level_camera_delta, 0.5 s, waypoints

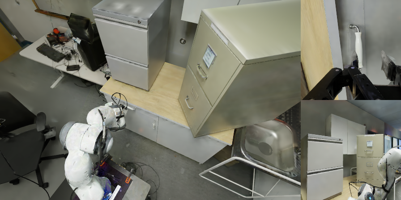R -231 1127 669, 30 74 60, -41 67 -62, 38. Camera 1116, 0 82 57, 100 0 0

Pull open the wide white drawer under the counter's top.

R497510524503490492496
